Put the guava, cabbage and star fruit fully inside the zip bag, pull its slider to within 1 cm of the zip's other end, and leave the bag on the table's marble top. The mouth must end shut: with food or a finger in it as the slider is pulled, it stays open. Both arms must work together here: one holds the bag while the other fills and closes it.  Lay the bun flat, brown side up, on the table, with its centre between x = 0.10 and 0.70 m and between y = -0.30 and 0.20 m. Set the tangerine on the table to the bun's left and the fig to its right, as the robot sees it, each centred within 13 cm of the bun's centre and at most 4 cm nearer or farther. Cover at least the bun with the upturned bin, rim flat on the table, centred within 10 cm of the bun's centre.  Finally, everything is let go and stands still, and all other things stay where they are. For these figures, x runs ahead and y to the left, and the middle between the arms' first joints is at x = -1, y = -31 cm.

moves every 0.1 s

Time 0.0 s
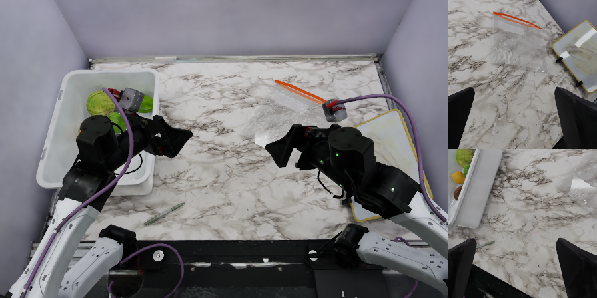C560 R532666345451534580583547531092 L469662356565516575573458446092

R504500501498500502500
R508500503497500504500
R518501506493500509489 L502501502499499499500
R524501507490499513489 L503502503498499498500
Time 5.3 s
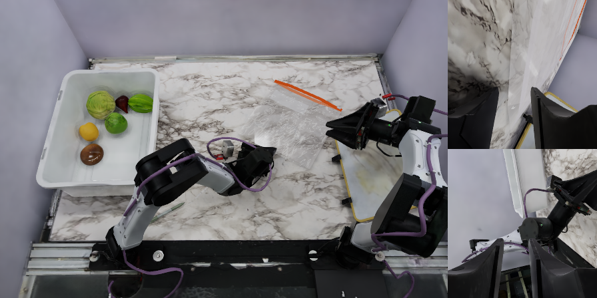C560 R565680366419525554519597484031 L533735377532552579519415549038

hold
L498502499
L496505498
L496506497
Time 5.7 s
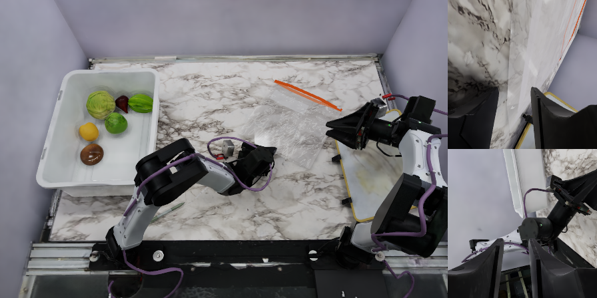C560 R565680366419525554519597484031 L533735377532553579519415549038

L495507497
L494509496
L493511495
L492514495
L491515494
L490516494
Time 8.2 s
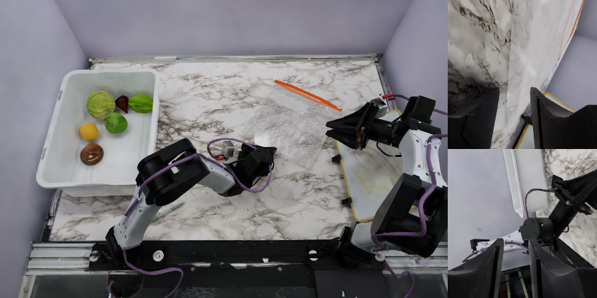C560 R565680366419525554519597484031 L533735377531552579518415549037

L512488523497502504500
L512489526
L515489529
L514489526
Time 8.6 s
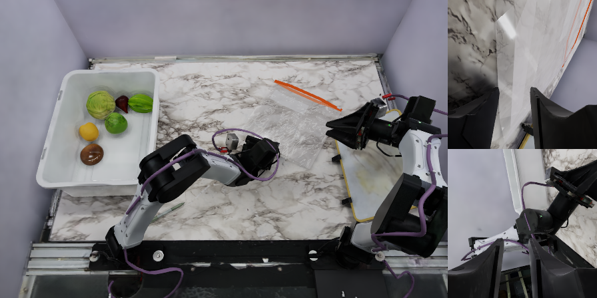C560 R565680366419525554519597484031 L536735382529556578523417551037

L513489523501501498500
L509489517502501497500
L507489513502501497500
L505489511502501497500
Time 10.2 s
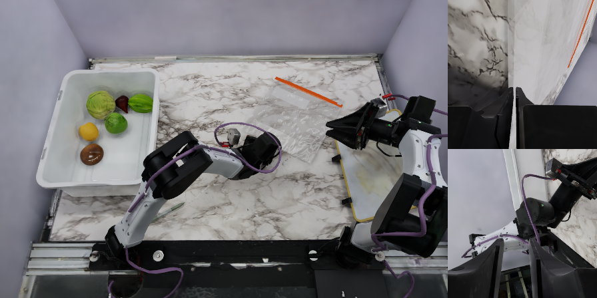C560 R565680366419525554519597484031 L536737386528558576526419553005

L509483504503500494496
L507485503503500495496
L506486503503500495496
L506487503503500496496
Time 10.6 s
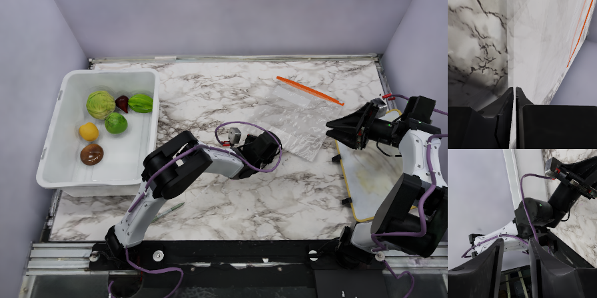C560 R565680366419525554519597484031 L537736387529557577524418552005

L505489502503500496496
L503491501502500497496
L502493500
L501495500
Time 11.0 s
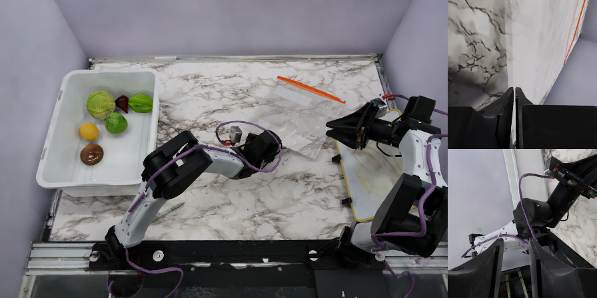C560 R565680366419525554519597484031 L539734388531555578522417551004

L500497499
L500497499
L500497499
L499497499
L499498499
L499498500
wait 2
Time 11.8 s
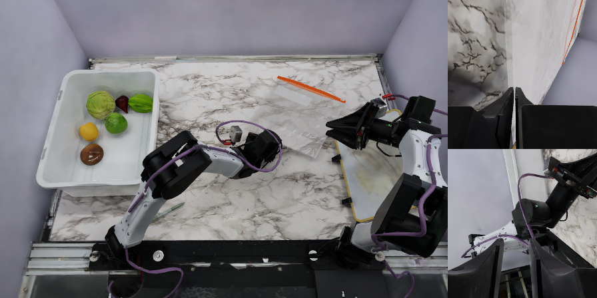C560 R565680366419525554519597484031 L539733388531555578522416550004

hold
L499501499
L499502499
L499502499
L498502499
L498502499
L498502499
L498502499
L498503499
L499503499
L499503499
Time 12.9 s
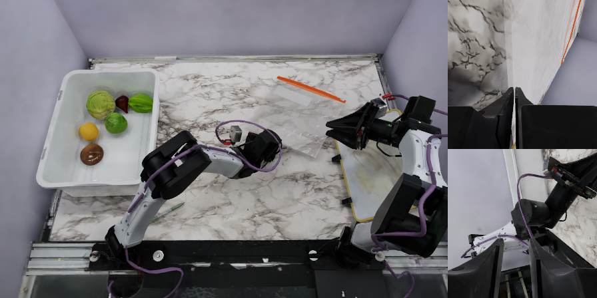C560 R565680366419525554519597484031 L539733388531554578521416550004

L499502499
L499503500
L499502500
L499502500
L499502499
L499498499501500501497
L498494499502500500497
L495485499504501499497
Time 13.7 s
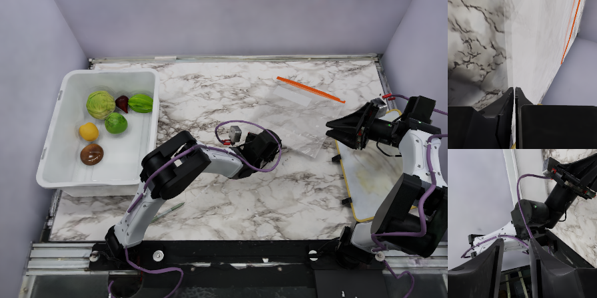C560 R565680366419525554519597484031 L538732387531555578521416550004

L493476499507501498497
L490462499511503496497
L490449500515504494497
L484440501516507492497
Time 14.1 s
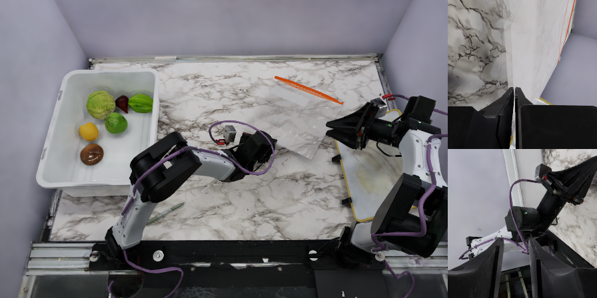C560 R565680366419525554519597484031 L534726384534550580522414545004

L479435503517510491497
R499501500500499500500 L468435504515514491497
R499502501 L461437503514518492497
R495507504500495500500 L457441498512522493497
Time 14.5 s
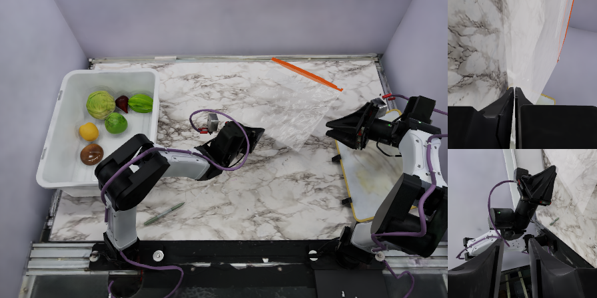C560 R565680366419525554519597485031 L523711385542541581519409536004

R492512508500492501500 L457445493511527494497
R485520514501486501500 L456454487509532495497
R479523518502482501500 L455463481508535496497
R475524521504478501500 L452477474506540498497
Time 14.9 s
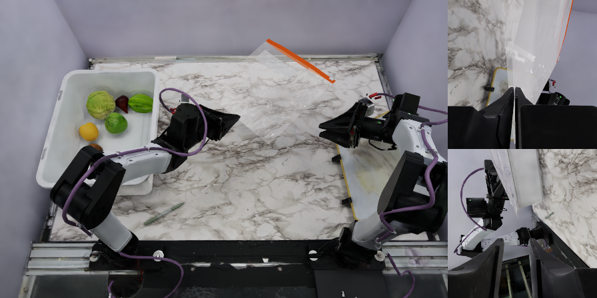C560 R561688370414526543521596483031 L502694386561530573518405524003

R473525521505477502500 L451489467503543500497
R471522518505477502500 L453496462502546500497
R469520513505478503500 L455499459501547500497
R470512507504482503500 L464498459501547499497
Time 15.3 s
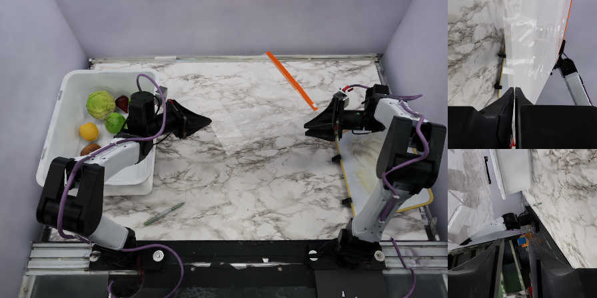C560 R554699378406527523525596490031 L483693381580531551525405519003

R472506503503486504500 L471492464503545498497
R478500500502490504500 L481491472503539496498
R482496500502493504500 L487499475501533496498
R488494500501496504500 L492504478498525496498
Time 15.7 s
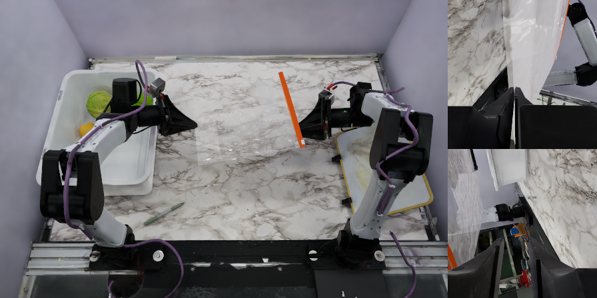C560 R548702378405526515526596495031 L476690376592531525530405508003

R492493500501497504500 L495503482498520496498
R494492500500498504500 L497500488499514495498
R495492500500499504500 L498498493500509495498
R495492500500499504500 L499497496499506494498
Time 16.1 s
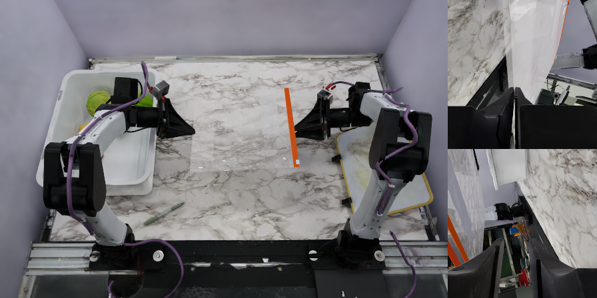C560 R548702378404526514526597495031 L475691372594532515531405505003

R495492500500499504500 L499496499500505494498
R495493500499499504500 L499496500500504494498
R496494500499499503500 L499496501500504495498
R498496501 L500496501500503496498
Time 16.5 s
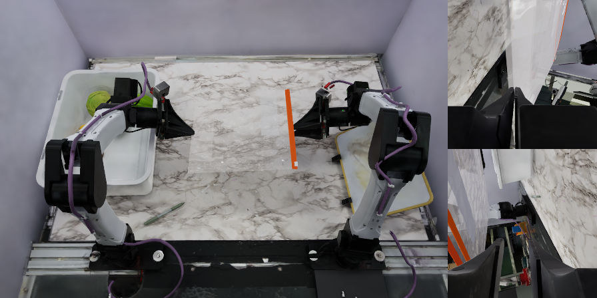C560 R546700378404523513523597497031 L475691372595529512528404505003

L501495501500502497498
L501497500
R501502499
hold
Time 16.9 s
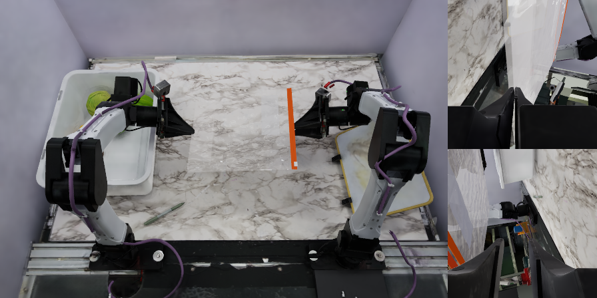C560 R546700378403522513522598496031 L475690372596526511526404504003

hold
hold
hold
hold
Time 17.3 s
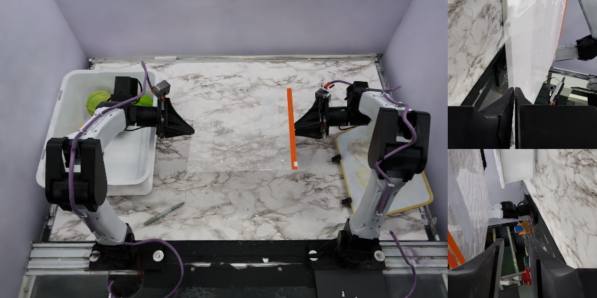C560 R546700378403522513522597495031 L475690372596526511526404505003

hold
hold
hold
hold
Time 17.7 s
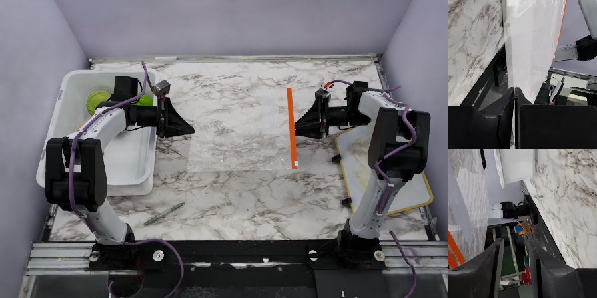C560 R546700378403522513522597495031 L475690372596526511526404505003

hold
R501493499
R502485498500501499500
R504469496501503499500
R506455495502504499500
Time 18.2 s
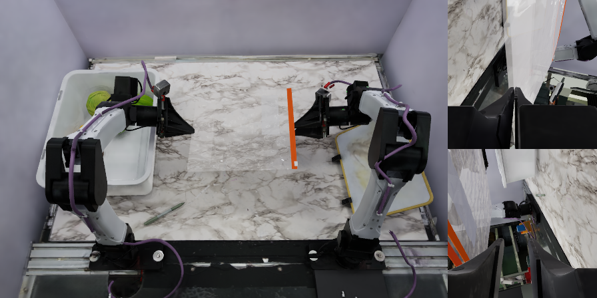C560 R546698378403522513521597493031 L475690372596526511526404505003

R507442493502505499500
R509435492503506499500
R508444493501506499500
R506456492499505500500
